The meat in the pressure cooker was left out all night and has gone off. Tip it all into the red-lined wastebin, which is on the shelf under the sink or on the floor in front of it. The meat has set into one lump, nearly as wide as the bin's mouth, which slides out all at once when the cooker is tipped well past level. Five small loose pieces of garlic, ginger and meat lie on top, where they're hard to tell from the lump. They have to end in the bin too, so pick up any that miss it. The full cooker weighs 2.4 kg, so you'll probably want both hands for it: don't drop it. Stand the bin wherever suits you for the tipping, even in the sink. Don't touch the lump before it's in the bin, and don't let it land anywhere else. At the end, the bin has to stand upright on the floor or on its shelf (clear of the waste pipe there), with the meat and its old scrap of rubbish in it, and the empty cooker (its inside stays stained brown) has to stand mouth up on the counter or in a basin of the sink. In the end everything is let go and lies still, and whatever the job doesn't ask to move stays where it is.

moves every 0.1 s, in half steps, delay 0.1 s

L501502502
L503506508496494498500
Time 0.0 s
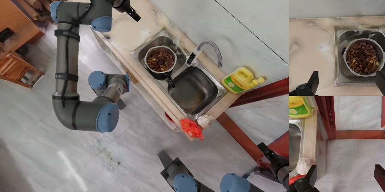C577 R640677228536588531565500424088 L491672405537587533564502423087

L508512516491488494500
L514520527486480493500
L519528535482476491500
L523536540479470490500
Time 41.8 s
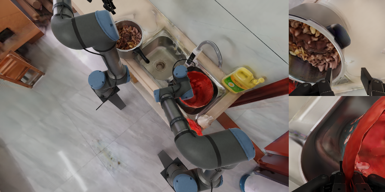C577 R566777331515599498598484488005 L452720453543589485495519598048

R500498500500500500534
R494454502500500500534
R489408502500500500521
R485370503500500500507
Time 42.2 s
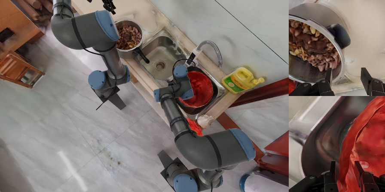C577 R566773331515599498598484488035 L452720453543589485495519598048

R484368501
R484368501
R484366501
R491414501
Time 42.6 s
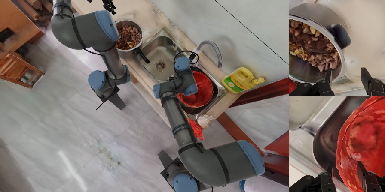C577 R563750332516599497598484488039 L452720453543589485495519598048

R496460501
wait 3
R498500501
R494504509503496501500
R486508519508492502500
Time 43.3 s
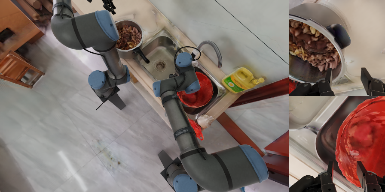C577 R562742332515599498598484488039 L452720453543589485495519598048

R478516532512486504500
R472522541515482504500
R464524551515478504500
R459526557519474504500
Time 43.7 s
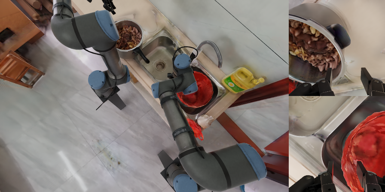C577 R558745338513599507599487495039 L452720453543589485495519598048

R452526561522472504500
R449526564527468504500
R443524565529466504500
R440520565531464503500
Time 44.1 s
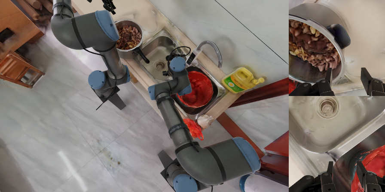C577 R550749349508597523599489512039 L452720453543589485495519598048

R436516563533462502500
R436510558535462498500
R434506552538460499500
R433500548539462497500
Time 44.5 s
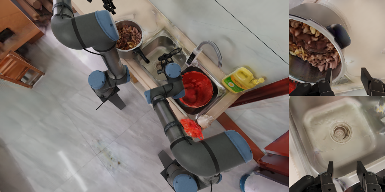C577 R540750359500591542595487529039 L452720453543589485495519598048

R433496541538462496500
R435490532542464494500
R439486524540464492500
R444482517542466491500
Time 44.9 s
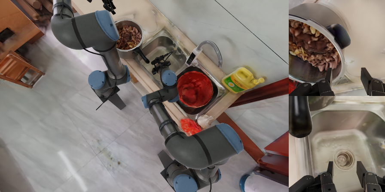C577 R526749368488576564584473547039 L452720453543589485495519598048

R445478508542470491500
R450476500542472491500
R455474494539474490500
R461472488537476490500
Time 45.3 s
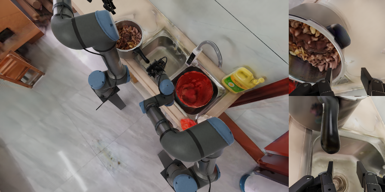C577 R517744369478557579572455553039 L452720453543589485495519598048

R464472483537480490500
R469474480535482491500
R475478478530486491500
R480480477526488492500
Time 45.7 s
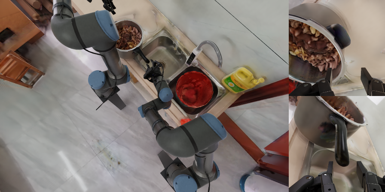C577 R511738366470540587563440549039 L452720453543589485495519598048

R484482480522490493500
R489486483520492494500
R491490487514494495500
R493496490508498497500
